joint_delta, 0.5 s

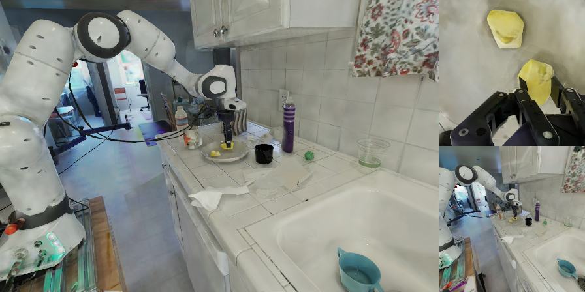R joints 11 34 -6 -94 4 128 32, 681 79 250, 0 0 -100, 46 89 0, 33. Camera 172 -698 614, 47 80 -37, 84 -53 -7

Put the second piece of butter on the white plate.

R498518501504505514501499
